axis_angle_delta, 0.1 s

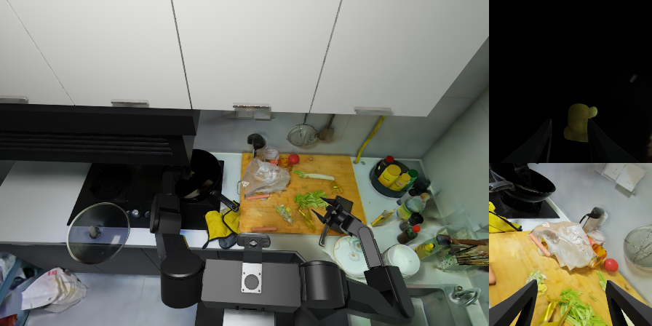R 397 -295 241, 67 69 -26, 73 -55 40, 63. L 655 356 72, 59 -15 -79, -25 -97 -1, 33. Camera -183 26 1368, 57 1 -82, 4 -100 2

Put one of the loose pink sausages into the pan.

right position: 0.0 0.0 0.0; rotation: 0.95 0.12 -0.28 0.1; gripper: 6.4
left position: -0.9 -0.2 2.6; rotation: -0.59 -0.81 0.00 0.8; gripper: 3.4
